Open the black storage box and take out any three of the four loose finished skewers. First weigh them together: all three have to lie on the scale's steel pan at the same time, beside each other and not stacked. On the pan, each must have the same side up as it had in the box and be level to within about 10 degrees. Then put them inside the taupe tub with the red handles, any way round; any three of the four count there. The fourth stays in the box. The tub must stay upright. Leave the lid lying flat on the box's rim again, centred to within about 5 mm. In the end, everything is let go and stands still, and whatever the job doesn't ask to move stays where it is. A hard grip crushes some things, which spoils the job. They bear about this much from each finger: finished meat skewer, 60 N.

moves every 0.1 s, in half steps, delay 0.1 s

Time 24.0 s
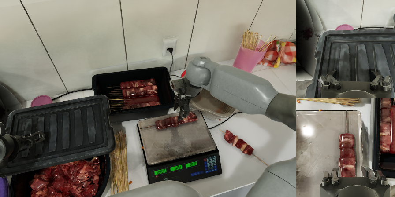C554 R529703374484599502479494598057e595603305 L387684338486581557597499525083e353619218

R417488589
R411500593
R408506597
R404506595
R404512595
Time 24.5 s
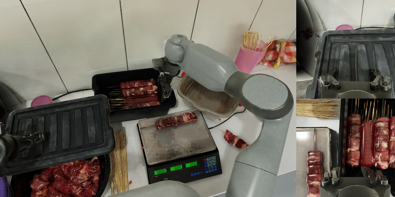C554 R510699398484599503479494598057e570603320 L387684338486581557597499525083e353619218

R402516595502500501500
R408532590518506503500
R410544583531512507500
R442564544522508504500
R467578515510502503500
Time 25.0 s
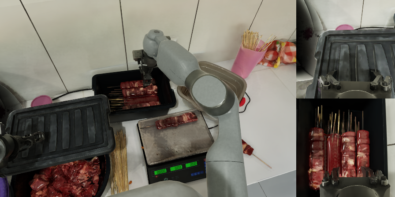C554 R490705422482597519485479597057e546614329 L387684338486581557597499525083e353619218

R485568502
R491550493
R493522496
R495510496
R494502498
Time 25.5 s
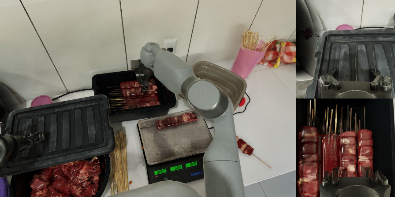C554 R488717423482596521486476596057e545620330 L387684338486581557597499525083e353619218

R494502498
R494502498
R492502498
R494500498
hold
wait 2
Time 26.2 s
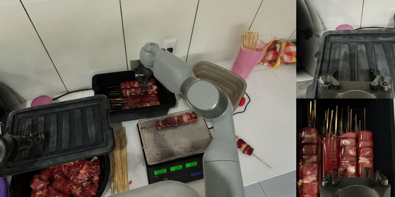C554 R487717423481596521486476596057e545620330 L387684338486581557597499525083e353619218

R500508500
R499516502
R500528500
R500532500
R501530498
R500526500
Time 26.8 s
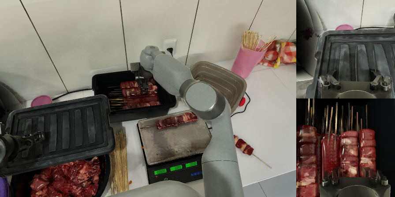C554 R487722423481596521486476596057e544623331 L387684338486581557597499525083e353619218

R500514500
R500506500
R500500500500498500471
R500500500500498500471
R500502500498500499480
